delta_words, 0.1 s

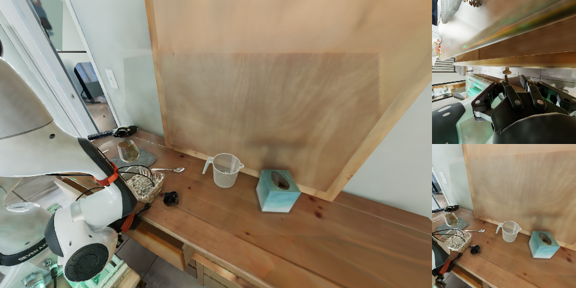R -414 634 264, -47 73 49, 72 64 -25, 39. Camera 536, 3 57 82, 100 -5 0

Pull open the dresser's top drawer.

R right 36 up 19 near 13 tipaway 2 cw 2 tipleft 1 close 8
